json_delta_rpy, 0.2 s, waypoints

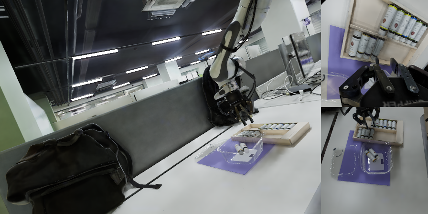R 565 -174 91, -26 12 -96, -94 -27 22, 29. Camera 70 572 362, 85 -52 -5, -50 -79 -37

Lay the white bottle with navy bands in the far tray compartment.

{"arm": {"position": {"x": -28.7, "y": 81.3, "z": 14.8}, "rotation": {"roll": -3.0, "pitch": -9.4, "yaw": 15.8}}}
